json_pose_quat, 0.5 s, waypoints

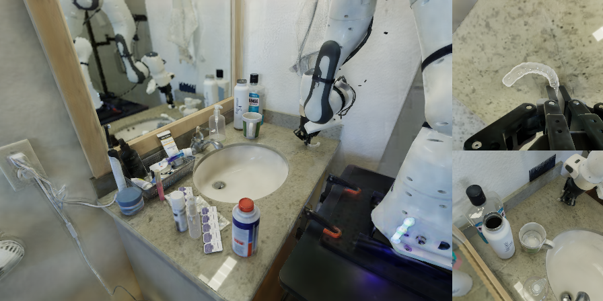R 383 -339 16, 2 -29 -96, 62 75 -22, 8. Camera 93 582 499, 56 -66 -51, -77 -64 -1
{"arm": {"position": [0.383, -0.339, 0.016], "rotation": [0.060, 0.325, 0.934, -0.136], "gripper": 0.008}}

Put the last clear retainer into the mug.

{"arm": {"position": [0.396, -0.325, 0.066], "rotation": [0.066, 0.338, 0.930, -0.125], "gripper": 0.000}}
